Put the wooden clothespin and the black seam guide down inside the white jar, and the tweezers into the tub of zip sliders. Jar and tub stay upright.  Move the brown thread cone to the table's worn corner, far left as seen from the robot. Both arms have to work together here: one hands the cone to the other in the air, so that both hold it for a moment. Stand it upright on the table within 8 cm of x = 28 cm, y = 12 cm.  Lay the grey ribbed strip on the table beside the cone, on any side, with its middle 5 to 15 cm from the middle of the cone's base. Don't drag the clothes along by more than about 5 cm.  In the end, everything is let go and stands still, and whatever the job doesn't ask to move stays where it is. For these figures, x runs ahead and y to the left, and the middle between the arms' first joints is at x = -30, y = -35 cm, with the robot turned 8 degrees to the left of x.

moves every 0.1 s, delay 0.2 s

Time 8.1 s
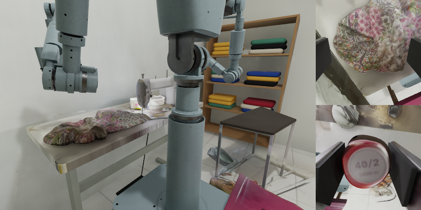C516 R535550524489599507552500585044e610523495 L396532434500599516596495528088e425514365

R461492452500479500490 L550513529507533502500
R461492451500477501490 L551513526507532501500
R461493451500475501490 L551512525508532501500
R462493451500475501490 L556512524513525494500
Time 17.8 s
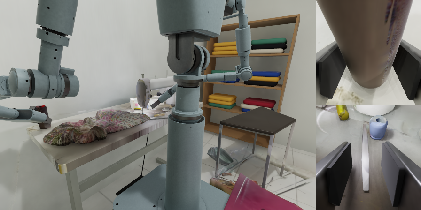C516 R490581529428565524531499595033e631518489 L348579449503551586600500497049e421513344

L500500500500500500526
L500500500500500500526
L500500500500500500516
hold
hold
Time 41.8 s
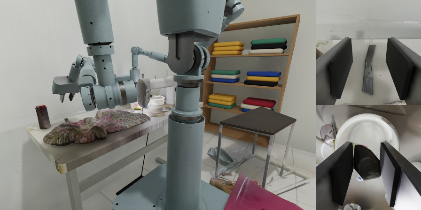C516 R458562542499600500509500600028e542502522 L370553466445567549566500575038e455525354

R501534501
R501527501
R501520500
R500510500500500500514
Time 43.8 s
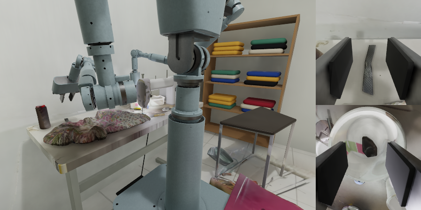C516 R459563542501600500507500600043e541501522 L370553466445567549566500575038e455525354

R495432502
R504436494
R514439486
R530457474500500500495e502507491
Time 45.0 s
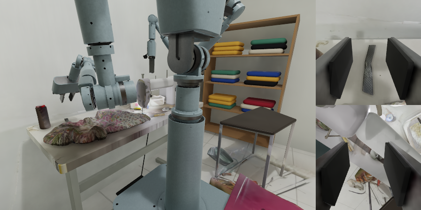C516 R492519512498600502503498600038e548509515 L370553466445567549566500575038e455525354

R528549467498489511500
R519560476496488514500
R510565484495487516500
R506568491495487515500
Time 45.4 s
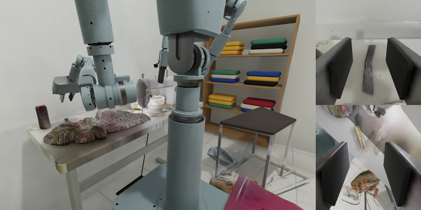C516 R504536498484599500489498599038e575521505 L370553466445567549566500575038e455525354

R504568495495486515500
R501562498495488512500
R499557500496491508500
R496541500497495504500
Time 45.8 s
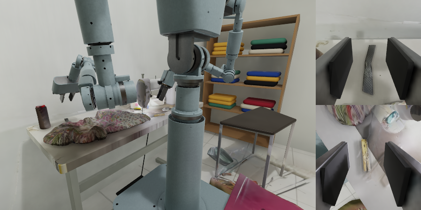C516 R503562494461591488468499595038e613523501 L370553466445567549566500575038e455525354

R499529499
R498513498
R500503499
hold
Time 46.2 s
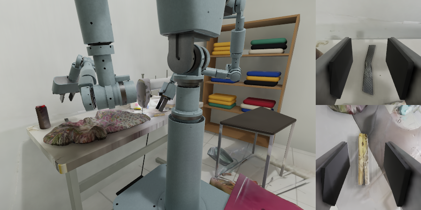C516 R501577494456588482462500593038e622521501 L370553466445567549566500575038e455525354

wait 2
R500506499
R500514498501499500500
R500516497
R500514497
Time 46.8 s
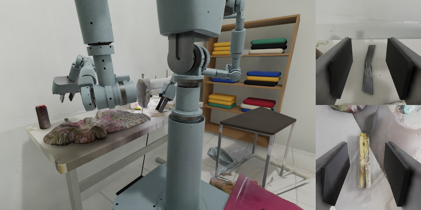C516 R501579494456588482462500593038e622521500 L370553466445567549566500575038e455525354

R500508498500499500462
R501502499500499500462
R500500500500500500479
R500500500500500500488
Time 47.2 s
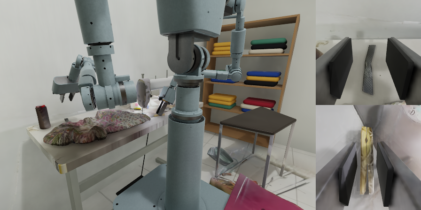C516 R501584493457588482461499592017e622521499 L370553466445567549566500575038e455525354

R500500500500500501488
R500500500500500500488
R502490501
R503479502
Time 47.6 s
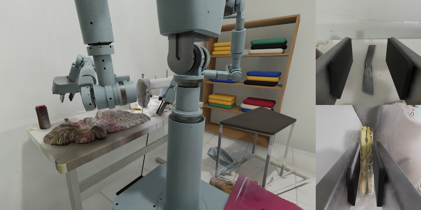C516 R501584493456588482461499592013e622521499 L370553466445567549566500575038e455525354

R505464503500503498490
R507454505501505495490
R505450505502509492490
R505450505503513489490
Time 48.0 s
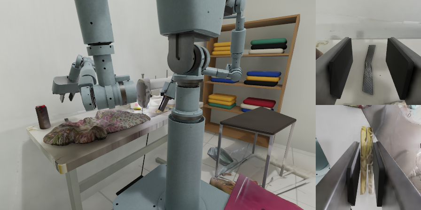C516 R505574492460590483463501593013e620521500 L370553466445567549566500575038e455525354

R500461504503510491490
R498473502502506495490
R498487501501503498490
R498496500
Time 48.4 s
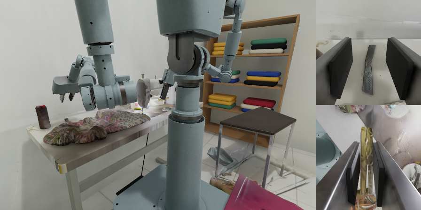C516 R507557494472596491477502597013e606524501 L370553466445567549566500575038e455525354

hold
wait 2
R501489502500503498490
R503479504501506495490
R503463507502510493490
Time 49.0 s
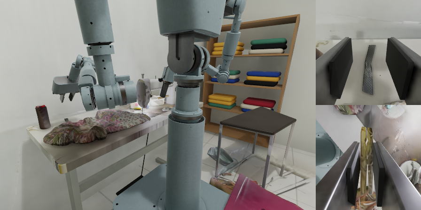C516 R507554495474596492480502598013e601524502 L370553466445567549566500575038e455525354

R504451509503513490490
R494443516504515488490
R486441521504516487490
R469451527502512493490
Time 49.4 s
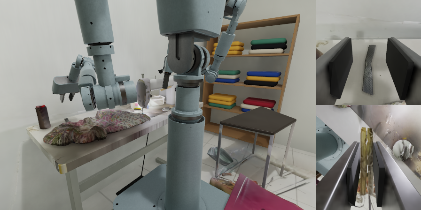C516 R510538498488599499497501600013e581522504 L370553466445567549566500575038e455525354

R457462532499507498490
R452476536498505498490
R449486536498505498490
R449497536499503499490
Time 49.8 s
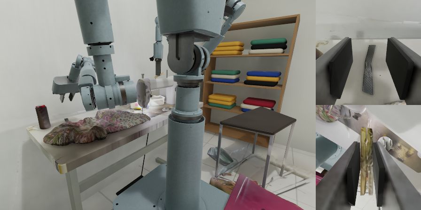C516 R498520510499600501513499599013e551511512 L370553466445567549566500575038e455525354

R448504536
R450512534
R450517533
R455527531
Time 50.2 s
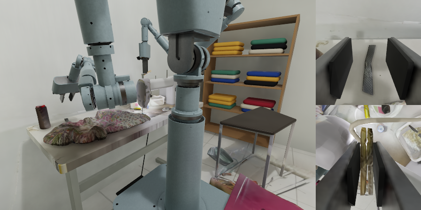C516 R476520526499600499517501599013e539501520 L370553466445567549566500575038e455525354

R459533530
R472545523
R484555517
R499555508
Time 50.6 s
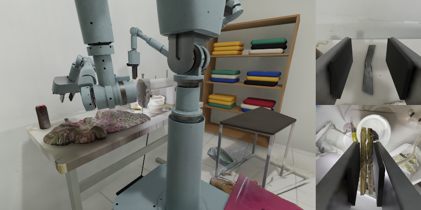C516 R457533539499600500517501599013e534495523 L370553466445567549566500575038e455525354

R509551502
R509537499
R508525499
R504512499
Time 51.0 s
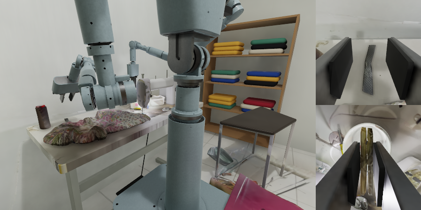C516 R455553543499600500517500599013e537498521 L370553466445567549566500575038e455525354

R502504499
hold
hold
R500508500
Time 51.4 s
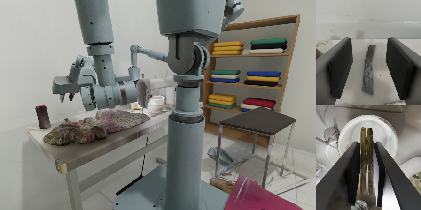C516 R457558542500600499517501599013e539501520 L370553466445567549566500575038e455525354

R500516500
R501525499
R501530499500501500490
R501532499
R501532499
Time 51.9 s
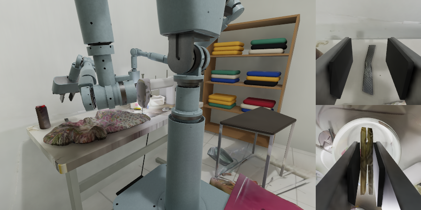C516 R456565543499600500517500599013e540502519 L370553466445567549566500575038e455525354

R501525498
R501518498
R500509499500500499514
R501502500500500499514
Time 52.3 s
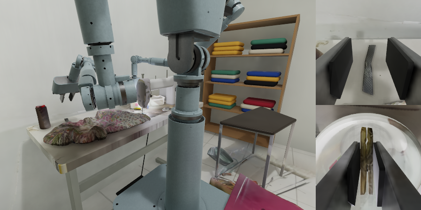C516 R456577542499600500518500598013e541503517 L370553466445567549566500575038e455525354

R500500500500500500507
hold
hold
hold
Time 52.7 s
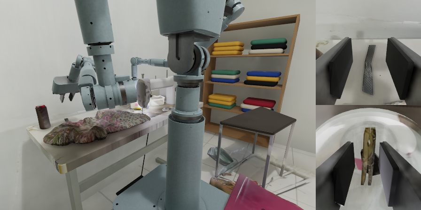C516 R457579542500600500518500598027e541504517 L370553466445567549566500575038e455525354

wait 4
R499488500
R499476500
R498459500
R497445501
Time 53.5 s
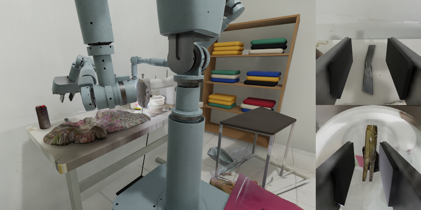C516 R457576541500600500517500599027e540503517 L370553466445567549566500575038e455525354

R496442502
R496444502
R496458501
R497471501
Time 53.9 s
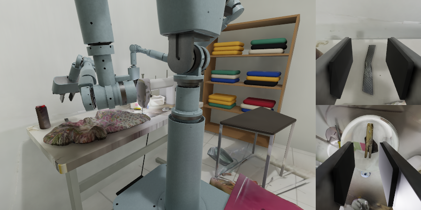C516 R457554541501600500517500599027e538500520 L370553466445567549566500575038e455525354

R499486501
R499497500
hold
hold
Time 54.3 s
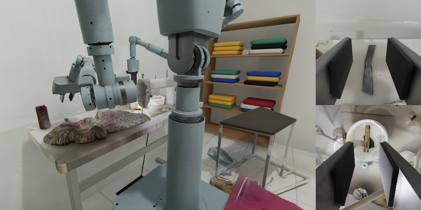C516 R456543542500600500517500599027e535496523 L370553466445567549566500575038e455525354

hold
hold
hold
hold
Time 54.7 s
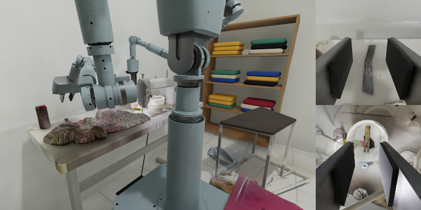C516 R456543542500600500517500599027e535496523 L370553466445567549566500575038e455525354

hold
hold
hold
hold
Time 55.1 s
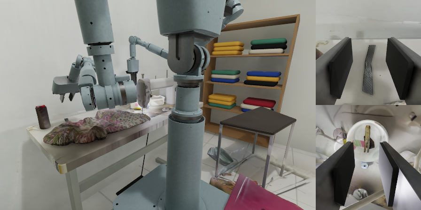C516 R456543542500600500517500599027e535496523 L370553466445567549566500575038e455525354

hold
hold
hold
hold
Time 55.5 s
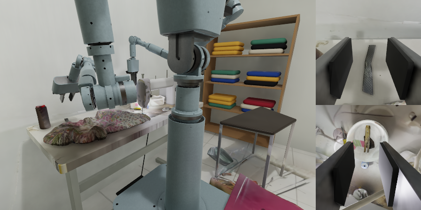C516 R456543542500600500517500599027e535496523 L370553466445567549566500575038e455525354

done
